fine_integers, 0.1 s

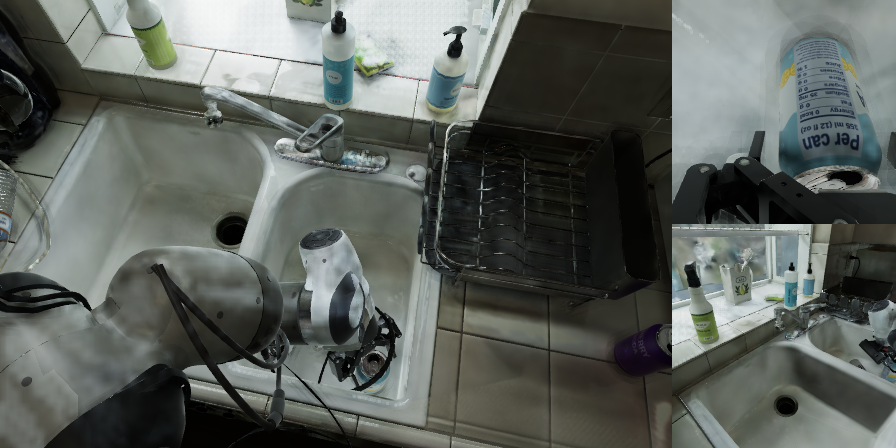R 369 -284 -108, -34 -39 -86, 78 -62 -3, 88. Camera 184 -258 828, 45 13 -88, 27 -96 0
36946,-28445,-10791,25537,12465,-7262,8760

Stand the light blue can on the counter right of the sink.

37068,-28457,-11102,25540,12445,-7210,8760
